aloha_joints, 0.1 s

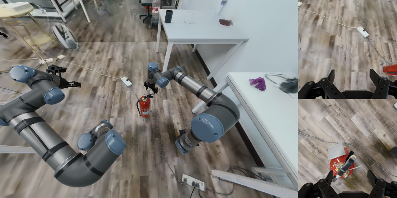R joints 118 -82 93 -101 -90 70, 420 -81 547, 0 0 -100, -67 -74 0, 88. L joints -43 -52 -111 -85 71 40, 368 519 724, 48 4 -88, 5 -100 -2, 88. Camera -108 -2 1287, 51 -6 -86, -7 -100 3
[-0.756, -0.910, -1.932, -1.488, 1.239, 0.706, 1.00, 2.054, -1.434, 1.631, -1.771, -1.572, 1.217, 1.00]

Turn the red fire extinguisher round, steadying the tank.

[-0.756, -0.910, -1.932, -1.488, 1.239, 0.706, 1.00, 2.067, -1.428, 1.633, -1.775, -1.573, 1.227, 1.00]
